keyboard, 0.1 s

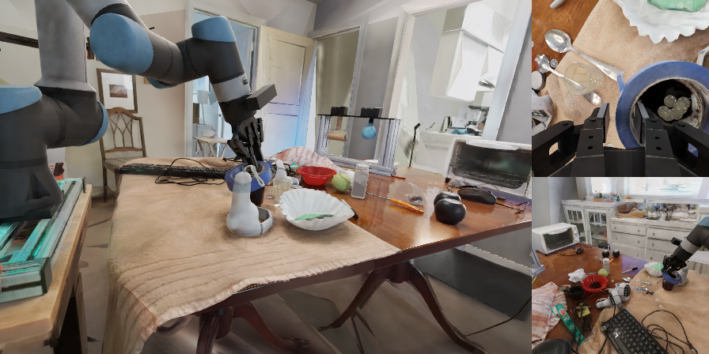R -17 108 639, 34 90 26, -37 39 -85, 25. Camera 237, 2 23 97, 100 -8 0

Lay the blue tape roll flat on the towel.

> x25
